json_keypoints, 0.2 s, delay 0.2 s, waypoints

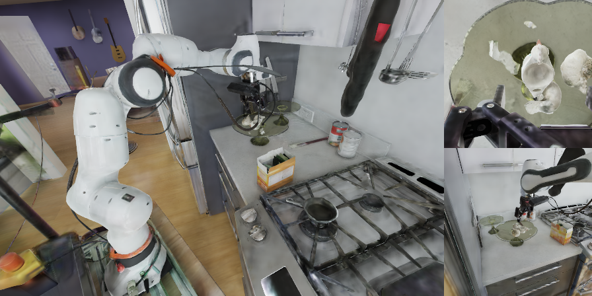R 707 83 210, 15 2 -99, -2 100 2, 86. Camera 50 -480 589, 50 66 -56, 75 -65 -10
{"arm": {"points": [688.5, 80.7, 328.6, 707.4, 30.3, 209.1, 705.7, 135.8, 210.9]}}

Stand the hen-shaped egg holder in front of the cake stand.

{"arm": {"points": [697.0, 84.1, 316.9, 712.4, 31.2, 197.9, 714.0, 136.8, 198.0]}}
